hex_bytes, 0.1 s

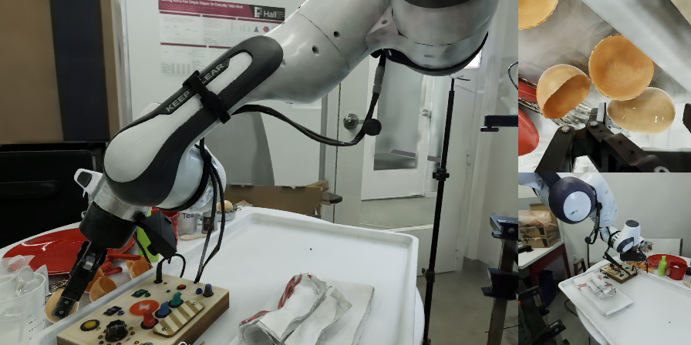R -301 299 496, -49 86 -15, 29 -1 -96, 77. Camera 328, 0 18 98, 100 -1 0

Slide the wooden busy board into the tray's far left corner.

8088068007F880980020E
